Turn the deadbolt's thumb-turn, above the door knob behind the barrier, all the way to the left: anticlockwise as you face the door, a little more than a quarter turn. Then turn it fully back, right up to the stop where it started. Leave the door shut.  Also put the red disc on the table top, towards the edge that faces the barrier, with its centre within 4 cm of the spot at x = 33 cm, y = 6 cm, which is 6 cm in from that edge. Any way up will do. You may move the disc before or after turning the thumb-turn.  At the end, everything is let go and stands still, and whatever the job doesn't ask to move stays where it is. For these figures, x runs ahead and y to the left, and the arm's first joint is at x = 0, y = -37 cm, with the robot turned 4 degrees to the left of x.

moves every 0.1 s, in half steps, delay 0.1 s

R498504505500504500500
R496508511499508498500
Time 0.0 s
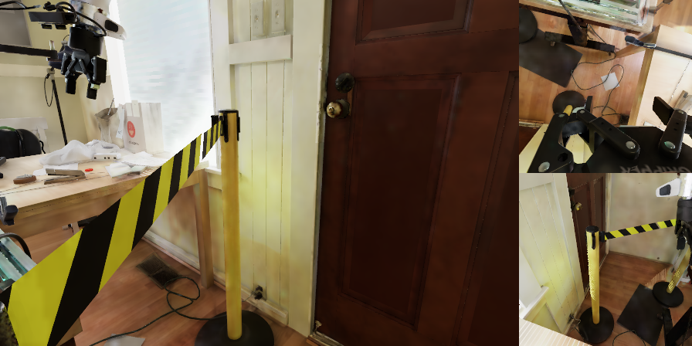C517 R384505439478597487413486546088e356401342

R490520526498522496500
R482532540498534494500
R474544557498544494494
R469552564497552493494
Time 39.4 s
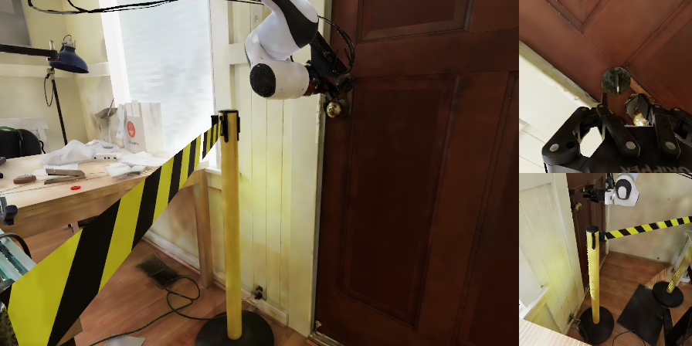C517 R560494478563501578551576458050e428438385

R487490486
R492490491
R495490493
R496490495
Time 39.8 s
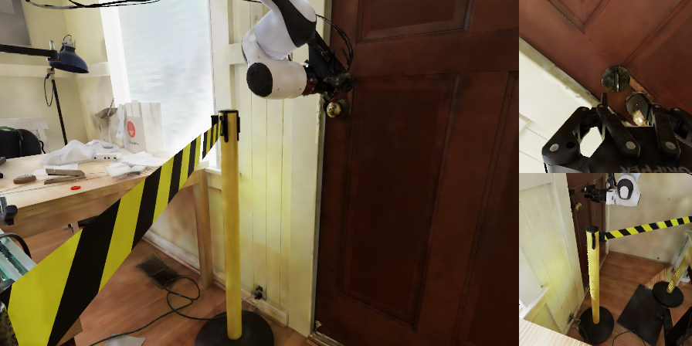C517 R558494476563501578550576458050e427436384

R498490494
R498490494
R498494496
hold
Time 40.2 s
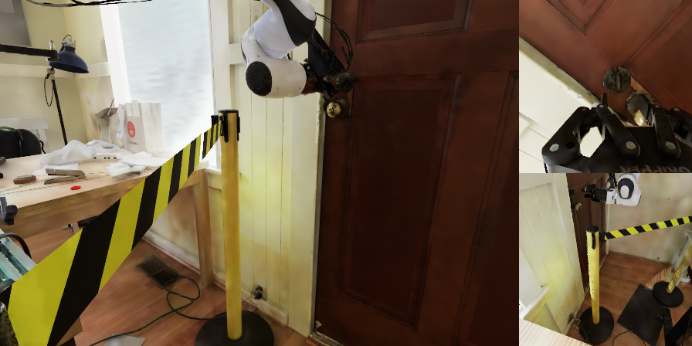C517 R558493476563500578550576459050e426435383

hold
hold
hold
hold
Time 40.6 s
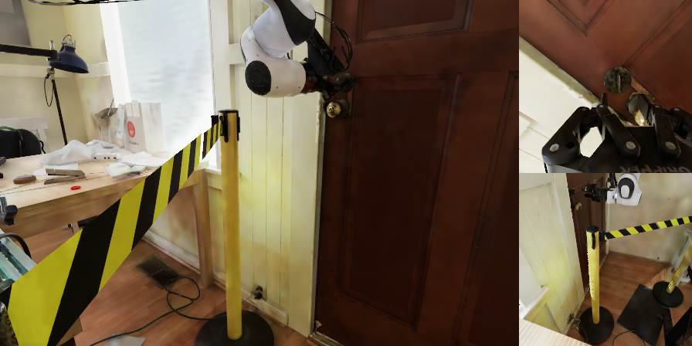C517 R558493476563500578550576459050e426435383

hold
hold
hold
hold
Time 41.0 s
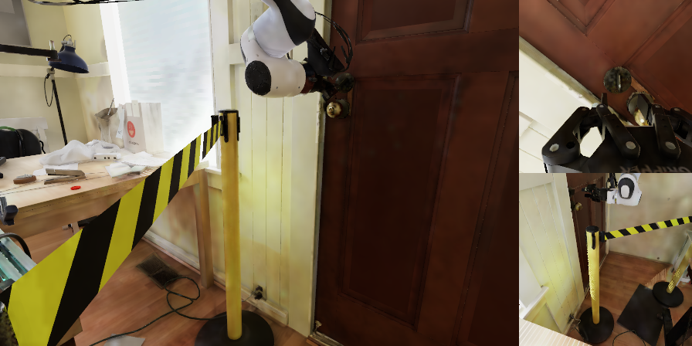C517 R558493476563500578550576459050e426435383

hold
hold
hold
hold
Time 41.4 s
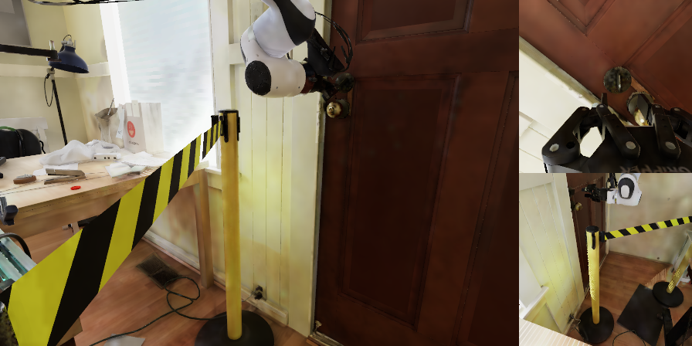C517 R558493476563500578550576459050e426435383

hold
hold
hold
hold
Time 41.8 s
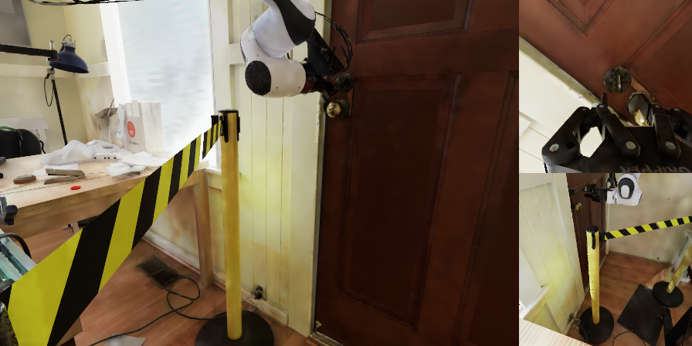C517 R558493476563500578550576459050e426435383

done
